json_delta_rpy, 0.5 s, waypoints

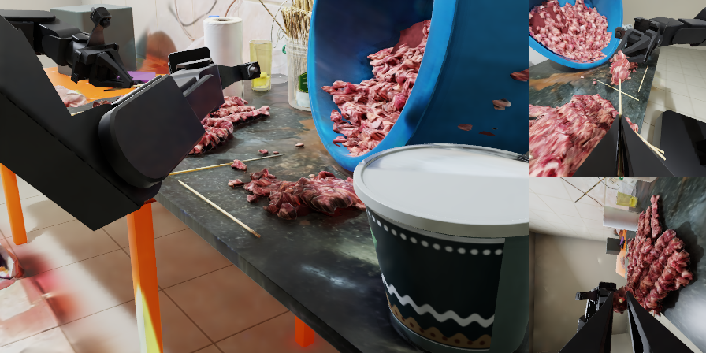R 527 151 162, 35 93 -14, 9 -18 -98, 18. L 466 285 136, 39 -85 -35, -91 -42 0, 3. Camera 69 -748 389, 52 76 -38, 82 -57 0

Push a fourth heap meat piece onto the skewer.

{"right": {"position": {"x": -0.7, "y": 0.9, "z": -0.2}, "rotation": {"roll": 0.0, "pitch": 0.0, "yaw": 0.1}, "grip": 0.32}, "left": {"rotation": {"roll": 0.0, "pitch": 0.0, "yaw": 0.1}, "grip": 0.00}}
